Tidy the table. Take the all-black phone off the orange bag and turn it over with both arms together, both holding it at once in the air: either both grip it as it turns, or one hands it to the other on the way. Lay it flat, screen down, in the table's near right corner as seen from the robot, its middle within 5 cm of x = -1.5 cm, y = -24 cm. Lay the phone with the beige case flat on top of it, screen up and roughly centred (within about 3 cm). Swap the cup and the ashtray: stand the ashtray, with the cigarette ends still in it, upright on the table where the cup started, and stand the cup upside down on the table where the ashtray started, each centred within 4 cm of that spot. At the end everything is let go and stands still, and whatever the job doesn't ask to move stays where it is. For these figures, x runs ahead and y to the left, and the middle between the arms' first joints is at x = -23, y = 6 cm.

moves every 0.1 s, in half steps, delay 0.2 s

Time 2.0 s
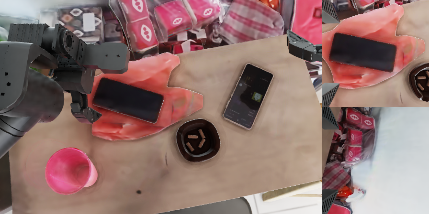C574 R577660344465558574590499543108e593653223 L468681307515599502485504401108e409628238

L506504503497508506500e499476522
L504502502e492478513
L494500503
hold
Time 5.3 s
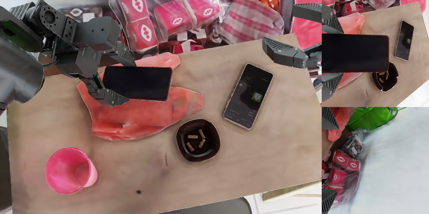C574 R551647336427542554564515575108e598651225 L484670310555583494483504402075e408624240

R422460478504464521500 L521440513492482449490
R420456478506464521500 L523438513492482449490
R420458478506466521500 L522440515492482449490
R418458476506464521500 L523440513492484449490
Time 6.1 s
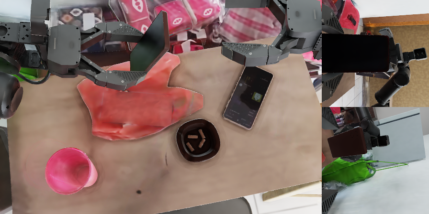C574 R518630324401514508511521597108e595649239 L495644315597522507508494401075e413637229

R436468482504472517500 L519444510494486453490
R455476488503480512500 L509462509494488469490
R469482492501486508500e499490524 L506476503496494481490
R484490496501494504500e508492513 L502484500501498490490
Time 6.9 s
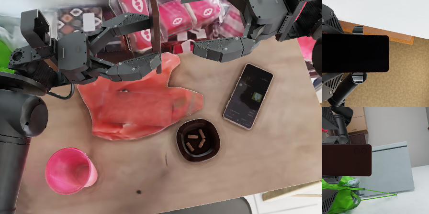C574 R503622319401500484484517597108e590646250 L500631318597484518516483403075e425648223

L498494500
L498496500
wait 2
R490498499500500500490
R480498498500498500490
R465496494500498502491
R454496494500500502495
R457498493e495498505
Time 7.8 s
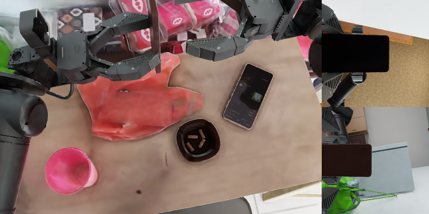C574 R500622319401499484484517597101e589646250 L500630318597484519516483403075e425648223

R463498491e503496508
R476502495
R484500496
R492498499
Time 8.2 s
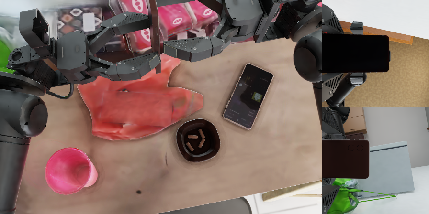C574 R492622318401499484484517597098e587646251 L500630318597483519516483403075e425648223

hold
R500500500500500500464
R500500500500500500464
R500500500500500500469
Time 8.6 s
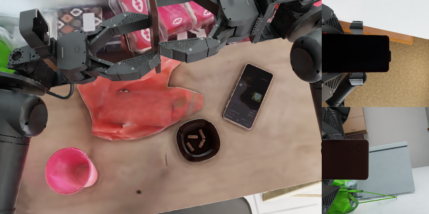C574 R491622318401499483483517597095e587646252 L500630318597483519516483403075e425648223

R500500500500500500485
R500500500500500500487
R500500500500500500487
R500500500500500500487
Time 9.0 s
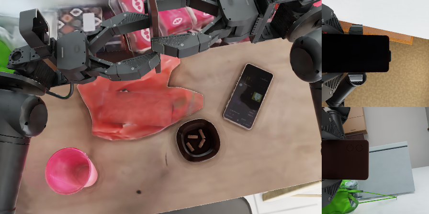C574 R491622318401499483483517597075e586646252 L500630318597483519516483403075e425648223

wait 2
L500500500500500500521
L500500500500500500521
L500502500500500500518
L500502502498500500508
hold
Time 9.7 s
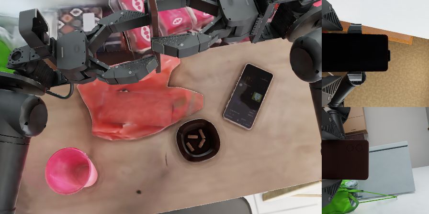C574 R491622318401499483484517597075e586646252 L500630318597483518516484403091e425648223

hold
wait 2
R514500502 L492504499
R528502503 L482504496
R547522492508496481490e560480507 L473508489500500504500
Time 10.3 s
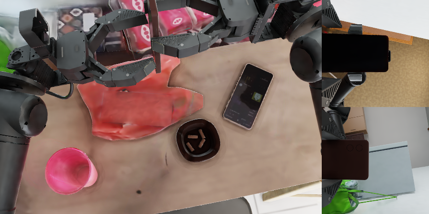C574 R491622318401499483483517597075e588645252 L500630318597483518516483403096e424648223

R559540477515492463490e583466512 L470512484501500508500
R566550468520490454490 L465514470503504512500
R567554464522488450490 L462518461502506516500
R569556460523488446490 L459522453501504522512
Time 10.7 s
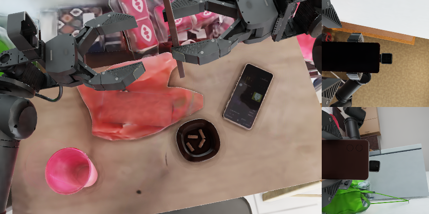C574 R501627315403516480482514597075e598641253 L494631316597487518516484403096e420646220

R567556460523488446490 L458522447501506526512
R568558458523488446490 L456524444501508528510
R569558460523488446490 L459524443503508529505
R570558458520488448490 L459526439503508529500e457470456
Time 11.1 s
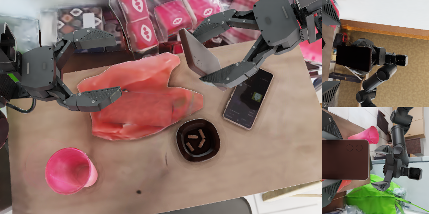C574 R513637308416549478478507597075e613632254 L487635307599500515515487402103e412643215

R570558456520488450490 L459526439502508531500e459468457
R572560454520488454490 L459524439502508531500
R576562455517488456490 L459524437502508531500
R578566453515490460490 L461526437502508531500
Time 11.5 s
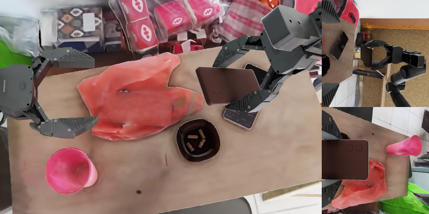C574 R529651298445582483471501596075e626618254 L476641294597524509511492401108e401634206

R581566449513492463490 L461526437502508531500
R583568446510494469490 L461526437502508531500
R585570444509494473490 L459526439502508531500
R587574444507494475490 L461524441501508528500
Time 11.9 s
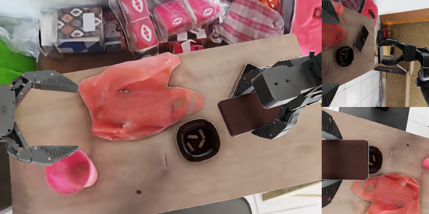C574 R545664289471595490465499594075e634607249 L468646282589544505508496400108e392623197

R588576442507494475490 L463524441501508528500
R586576442505494474490 L465524441501508526500
R584576438503494476490 L467520444501508524500e503492456
R569576450504496482490 L473516454502506520500
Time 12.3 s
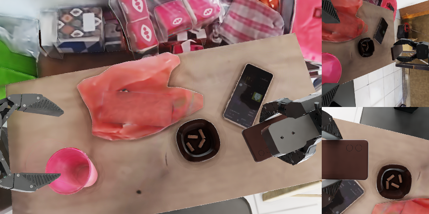C574 R562679280488599497461498592075e642594242 L459651271578562502503499400108e387612189

R555574458502496486490 L480512465500504516500
R531560474499498492490 L485510472501504512500
R512544487 L489508476501504510500
R500522496 L496504485
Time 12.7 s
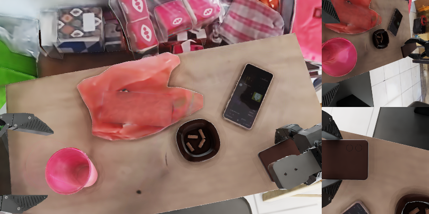C574 R574693272499600501458499591075e643590240 L453654263569573500500500400108e388612182

R500508498 L501502494
hold
hold
hold
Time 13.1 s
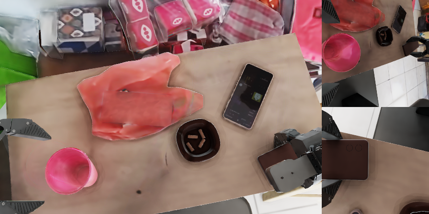C574 R575697271500600500458500591075e643593239 L452655261566575499499500400108e388612180

hold
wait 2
R502506500 L508508499
R502510500 L516514502
R500512500 L524524503
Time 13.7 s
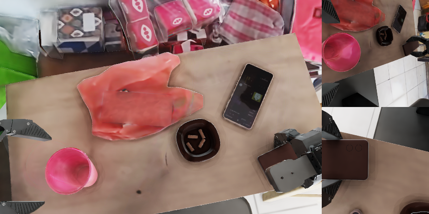C574 R575697271500600500458500591075e643593239 L453655261566575499498500400108e388612180

R500512500 L530530504
R500510500 L530528500
R500508500 L524524499
R500506500 L516516500
